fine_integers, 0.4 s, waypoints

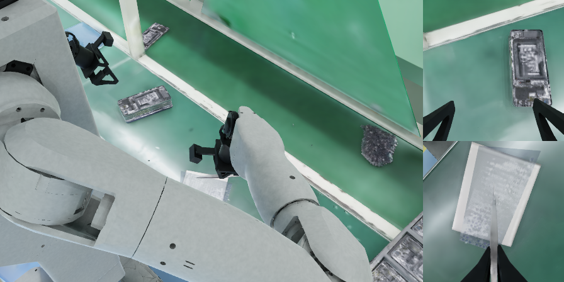R 405 -157 61, -15 13 -98, 67 74 0, 7. L 409 330 130, 58 -21 -79, -33 -94 0, 89. Camera -64 -564 997, 45 43 -78, 69 -72 0
40547,-15656,6146,-10628,-27500,-1056,708,40882,33043,12993,28295,-4818,9654,8890

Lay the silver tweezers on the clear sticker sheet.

37326,-13336,4713,-13665,-26072,-1290,0,40992,33308,13050,28294,-4809,9558,8958
